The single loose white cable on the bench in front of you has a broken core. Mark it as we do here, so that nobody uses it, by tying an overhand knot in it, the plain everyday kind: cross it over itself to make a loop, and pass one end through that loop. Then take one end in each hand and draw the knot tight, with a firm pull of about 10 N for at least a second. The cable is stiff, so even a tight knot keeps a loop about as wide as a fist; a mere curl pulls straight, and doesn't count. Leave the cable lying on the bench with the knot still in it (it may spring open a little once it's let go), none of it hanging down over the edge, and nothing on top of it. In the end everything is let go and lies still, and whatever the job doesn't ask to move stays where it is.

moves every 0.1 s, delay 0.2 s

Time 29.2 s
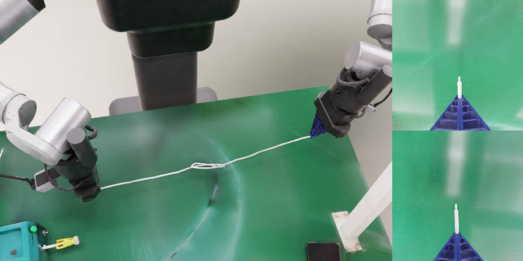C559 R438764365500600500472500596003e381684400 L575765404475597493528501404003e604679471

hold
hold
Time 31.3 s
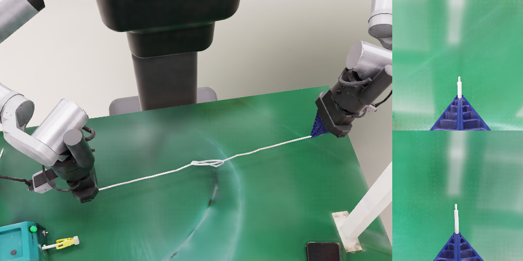C559 R437764364500600500472500596003e381684400 L576765404474596493528500404003e604678471

R496500499 L503500501
R496499499 L503500501
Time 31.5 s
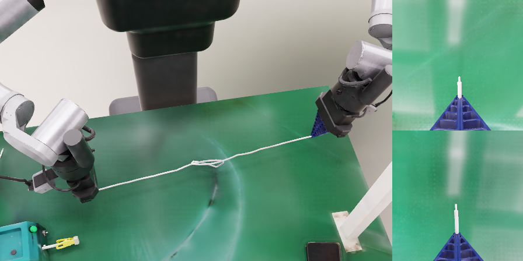C559 R437764365500600500472500596003e380684400 L576765404474596493528500404003e604678471

R496499499 L503500501
R496499498 L503500500
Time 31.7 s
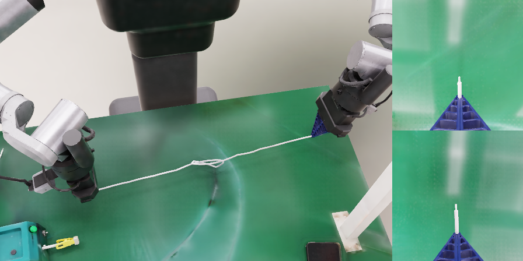C559 R437764365501600500472500596003e380684400 L576765404474596493528500404003e604678471

R497499498 L503500500
R497499498 L503500500
R497499498 L503500500
R497499498 L503500500
R497499498 L503500500
R497499498 L503500500
R497499498 L503500500
R497499498 L503500500
R497499498 L503500500
R497499498 L503500500
R497499498 L503500500
R497499498 L503500500
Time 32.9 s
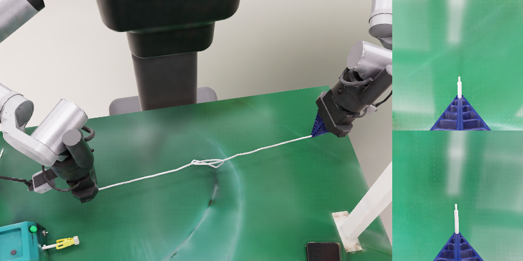C559 R437764365501600500472500596003e380684400 L576765404474596493528500404003e604678471

R497499498 L503500500
R497499498 L503500500
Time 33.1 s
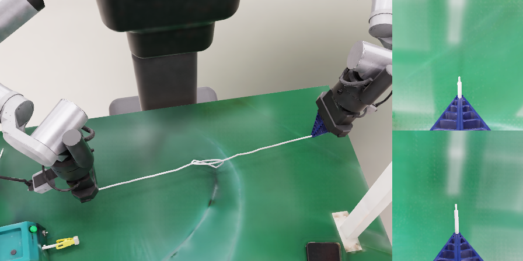C559 R437764365501600500472500596003e380684400 L576765404474596493528500404003e604678471

R497499498 L503500500
R497499498 L502500500
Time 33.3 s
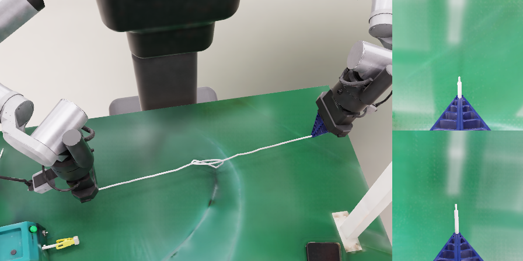C559 R437764365501600500472500596003e380684400 L576765404474596493528500404003e604678471

R497499498 L502500500
R497499498 L502500500
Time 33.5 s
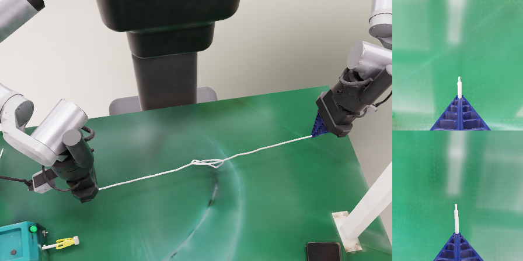C559 R437764365501600500472500596003e380684400 L576765404474596493528500404003e604678471

R497499498 L503500500
R504513495 L498514493
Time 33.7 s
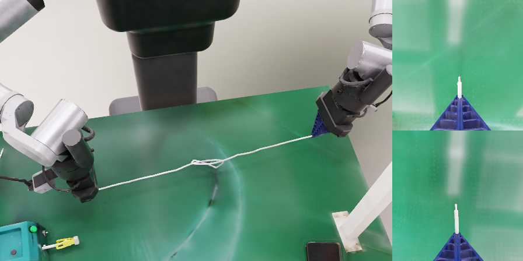C559 R437764365501600500472500596003e380684400 L576765404474596493528500404003e604678471

R512527491 L493528486
R515531493 L490529486
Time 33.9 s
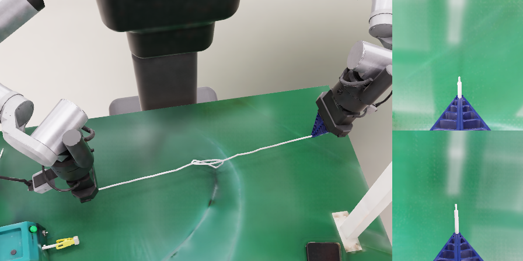C559 R437766363500600499472501596003e382686400 L577768403475597493528500404003e604681470

R518527495 L487525486
R514523496 L490521489
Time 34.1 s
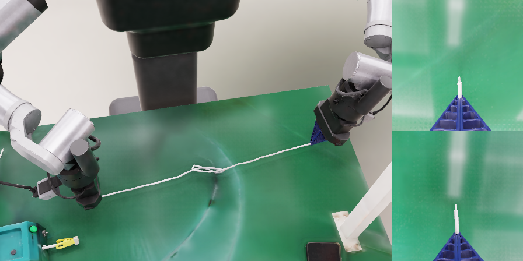C559 R438772362499600499473500596003e384689399 L576773401476597493528500404003e603685468

R512521497 L491517492
R508511499 L494508495
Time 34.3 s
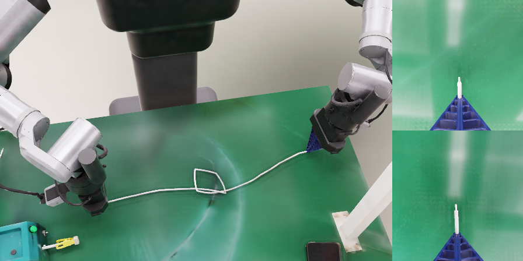C559 R441777361499600499473500596003e387692398 L574778398476597493528500404003e601689465

R507502501 L495501498
R506499500 L496498498
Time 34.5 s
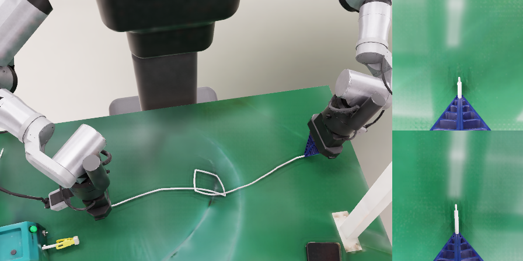C559 R442781360499600500473500596003e389694398 L574782397476597494528501404003e600692464

R505499500 L496498498
R506499500 L496498498
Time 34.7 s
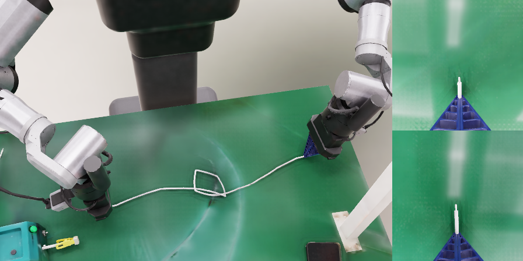C559 R442781360498600500473500596003e390694398 L574782397476597494528501404003e600692464

R506498500 L496498498
R505499501 L496499498
R503499501 L498499499
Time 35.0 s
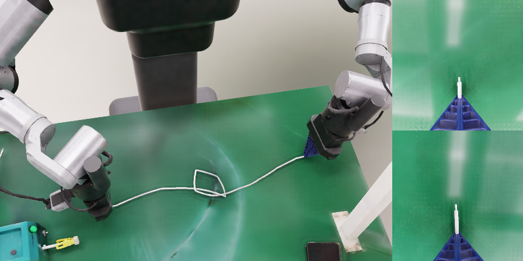C559 R442781360499600500473500596003e390694398 L573782397475597493528501404003e600692464

R502499501 L498499499
hold
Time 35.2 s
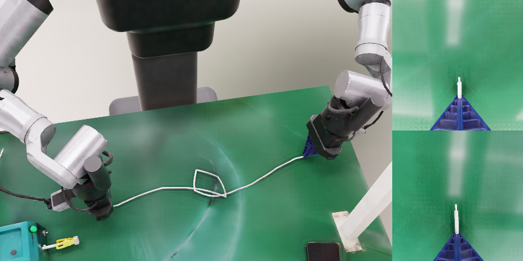C559 R443781360499600500472500596003e390694398 L573782397475597493528500404003e600692464

hold
R500500500500501500538 L500500500500501500538
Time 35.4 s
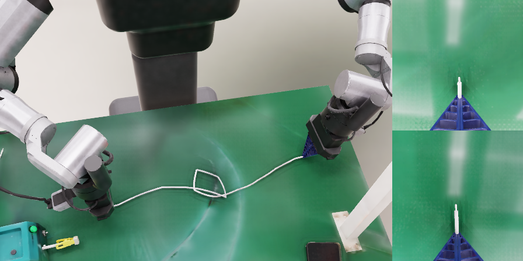C559 R443781360500600500472500596003e390694398 L573781397475597493528500404003e600692464

R500500500500501500538 L500500500500501500538
R500500500500500500527 L500501500500500500527
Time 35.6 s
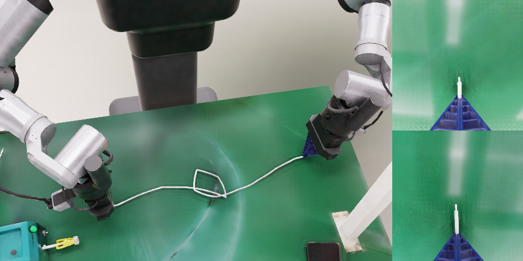C559 R443781360500600500473500596008e390694398 L573781397475597493527500404008e600692464

R500500500500500500508 L500501501500500500507
hold
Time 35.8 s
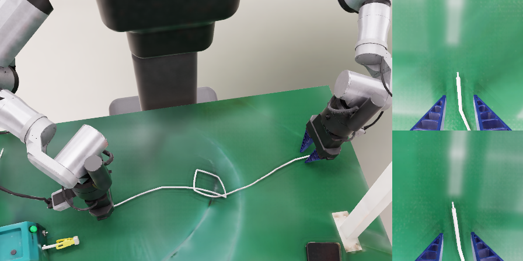C559 R443781360500600500473500596035e390694398 L573781397475597493527500404036e600692464

hold
hold
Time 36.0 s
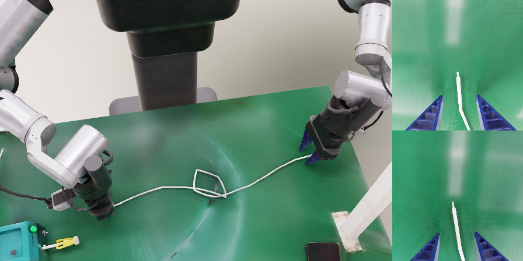C559 R443781360500600500473500596039e390694398 L573781397475596493527500404039e600692464

R500478500 L500478500
R500455500 L500455500
R501444495 L501445497
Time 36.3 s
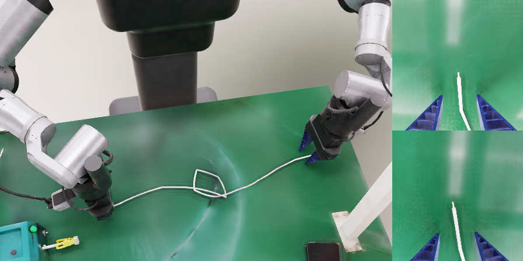C559 R443778362499600501473499596040e389692397 L572778398474596494528501404039e601690464

R501445497 L500446499
R500468497 L500469499
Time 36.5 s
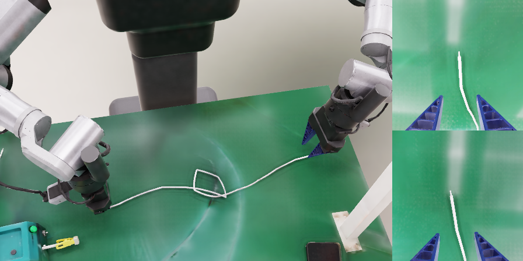C559 R443770361500600501473499596040e387689396 L573770397475596493528501404039e603685465

R500490497 L500491499e500500502
Le499505502
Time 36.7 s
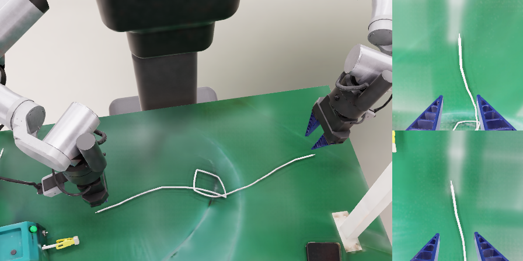C559 R443760361500600500473500596040e386685395 L573760397475596493527500404039e604680465

hold
hold
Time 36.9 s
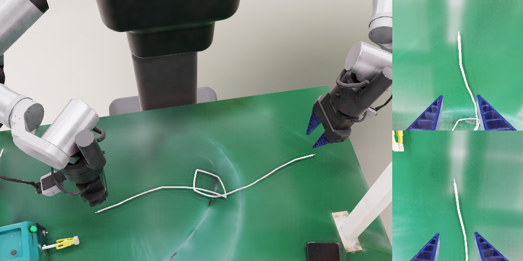C559 R444759360500600500473500596040e386684395 L573759397475597493527500404039e604680465

hold
hold
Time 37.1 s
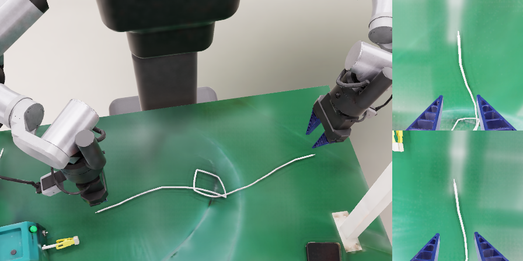C559 R443759360500600500473500596040e386684395 L572759397475597493527500404039e604680465

hold
hold
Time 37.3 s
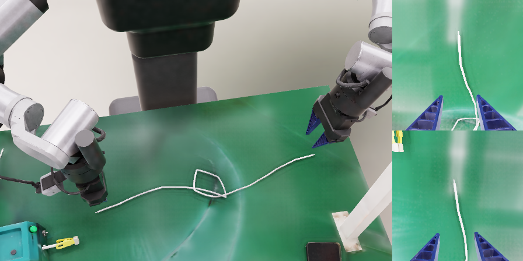C559 R443759360500600500473500596040e386684395 L572759397475596493527500404039e604680465

hold
hold
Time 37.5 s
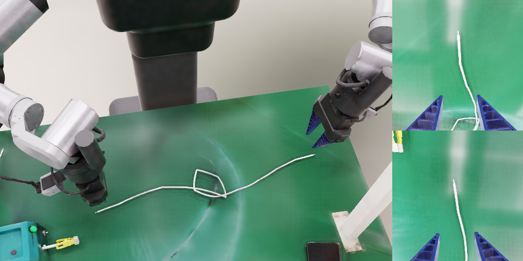C559 R443759360500600500473500596040e386684395 L573759397475597493527500404039e604680465

hold
hold
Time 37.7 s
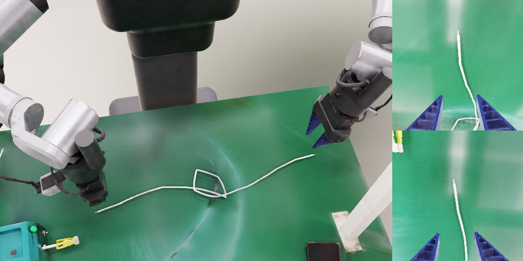C559 R443759360500600500473500596040e386684395 L573759397475597493527500404039e604680465

hold
hold
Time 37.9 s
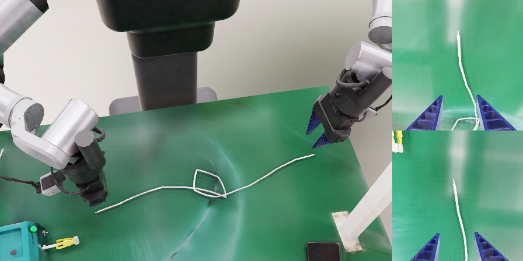C559 R443759360500600500473500596040e386684395 L573759397475597493527500404039e604680465

hold
hold
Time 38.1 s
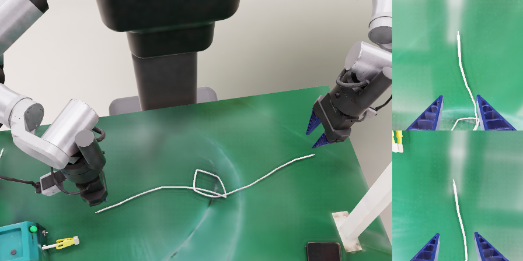C559 R443759360500600500473500596040e386684395 L572759397475597493527500404039e604680465

done
